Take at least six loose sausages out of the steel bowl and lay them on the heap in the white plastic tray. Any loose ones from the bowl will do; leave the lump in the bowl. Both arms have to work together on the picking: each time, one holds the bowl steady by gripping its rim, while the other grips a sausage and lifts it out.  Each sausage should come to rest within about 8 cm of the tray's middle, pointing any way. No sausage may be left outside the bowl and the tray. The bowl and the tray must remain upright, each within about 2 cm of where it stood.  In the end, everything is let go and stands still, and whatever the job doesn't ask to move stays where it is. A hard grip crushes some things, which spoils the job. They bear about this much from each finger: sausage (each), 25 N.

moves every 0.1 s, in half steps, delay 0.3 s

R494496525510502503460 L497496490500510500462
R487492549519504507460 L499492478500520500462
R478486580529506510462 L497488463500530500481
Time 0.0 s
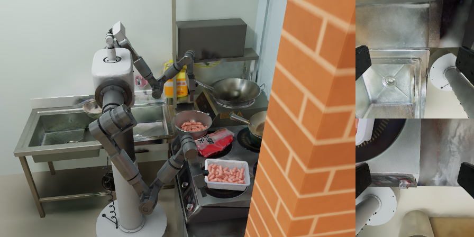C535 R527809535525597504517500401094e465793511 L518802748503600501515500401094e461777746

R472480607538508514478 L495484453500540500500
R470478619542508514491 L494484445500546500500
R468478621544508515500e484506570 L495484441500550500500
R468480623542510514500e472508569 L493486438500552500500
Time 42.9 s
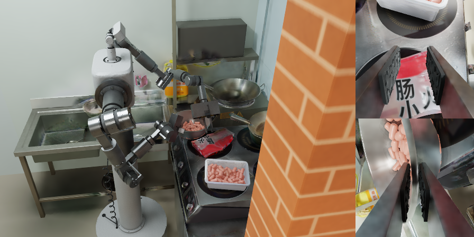C535 R504813664542562567467579448008e425798557 L543799644518577439403504476027e479757750

L458500621516510502500e472492567
L460508619516510504500e465498560
L461514618516510504500
L460520619516510502500
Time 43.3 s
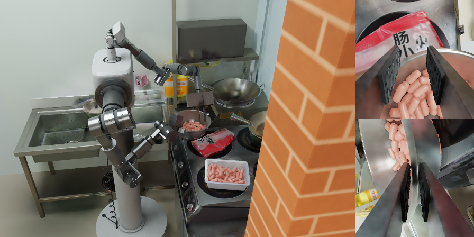C535 R504813664542562567467579448008e425798557 L534798669513584447401504483027e473757764

L460524621518508503500
L461530616516508504500
L461534612516508504500
L473554573512506502500e461512529
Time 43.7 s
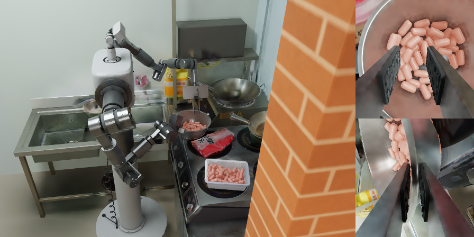C535 R504813664542562567467579448008e425798557 L525801694507590457400504492027e466754778

L483572536506504501500e467532505
L491572507
L497566492
L499546490
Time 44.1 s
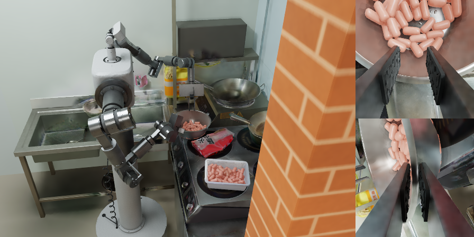C535 R504813664542562567467579448008e425798557 L519810713503594466400503498027e458753788

L499528492
L499512496
hold
hold
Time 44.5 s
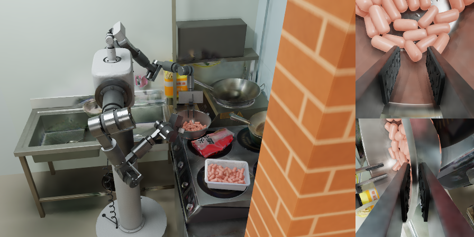C535 R504813664542562567467579448008e425798557 L518821712503594465400503499027e455759785

hold
L501520494500502502500
L499538490499504504500
L499536490
L501526492
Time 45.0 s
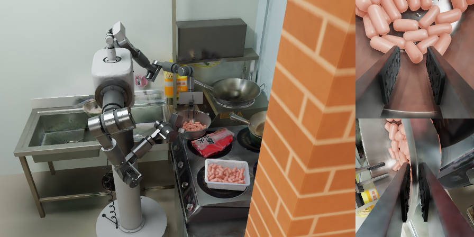C535 R504813664542562567467579448008e425798557 L518823711503594465400503499027e455760785

L501522494
L499520492
L499512496500500500495
L500504500500500500495e497510492
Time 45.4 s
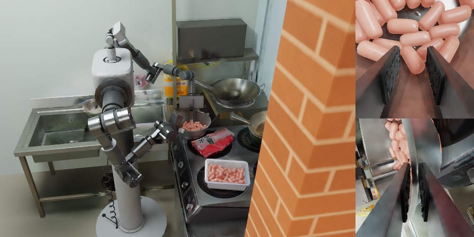C535 R504813664541561567467579448008e425798557 L519829709501594465400501500027e455762782

L500500500500500500493e497510492
L500500500500500500493
L498502500500500500493
L498502500500502500493
